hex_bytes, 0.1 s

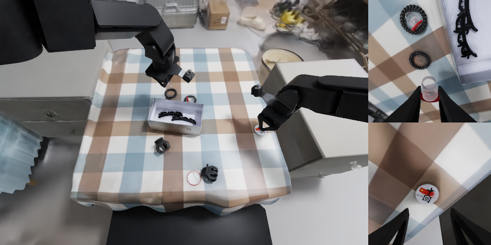R 291 490 277, -1 100 -1, 76 1 65, 59. L -66 438 414, -1 99 12, -47 10 -87, 24. Base. Camera 545, 0 87 49, 100 0 0

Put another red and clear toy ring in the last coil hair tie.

7FF8058028008008006477AD7B084E80381A7E3E6A800800800
